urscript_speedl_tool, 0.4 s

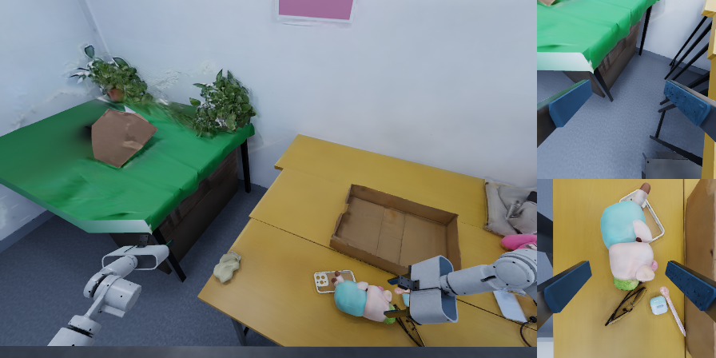R 368 742 264, -37 91 18, 44 0 90, 94. L -419 768 465, -2 66 75, 100 0 3, 94. Base. Camera 886, 0 69 73, 100 0 0

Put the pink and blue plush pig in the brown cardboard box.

speedl(in_tool([0.000, 0.000, 0.000, 0.00, 0.00, 0.00]), a=5) # right
rq_move(0) # right
speedl(in_tool([0.000, 0.000, 0.000, 0.00, 0.00, 0.00]), a=5) # left
rq_move(0) # left
set_base([0.047, 0.014, 0.052])
